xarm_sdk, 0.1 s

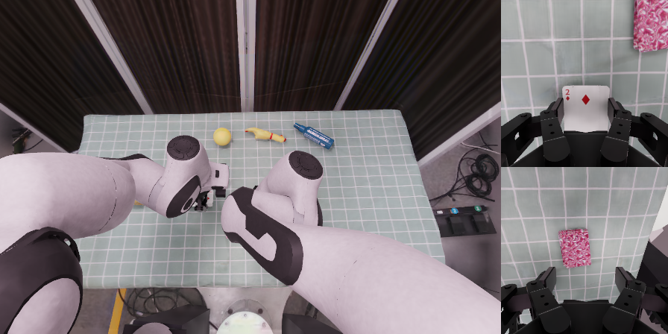R 352 13 120, -15 30 -94, -99 -12 12, 70. L 434 167 38, -4 1 -100, -100 -9 3, 51. Camera 189 -4 894, 39 4 -92, 9 -100 0
right.set_servo_cartesian([352.0, 13.2, 120.1, 173.0, 18.5, -85.2])
right.set_gripper_position(700)
left.set_servo_cartesian([434.2, 166.5, 37.9, 178.0, 0.9, -85.0])
left.set_gripper_position(509)

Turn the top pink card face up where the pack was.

right.set_servo_cartesian([352.3, 21.9, 86.9, 171.4, 3.2, -85.5])
right.set_gripper_position(699)
left.set_servo_cartesian([443.3, 161.9, 25.4, 180.0, 0.2, -85.0])
left.set_gripper_position(346)
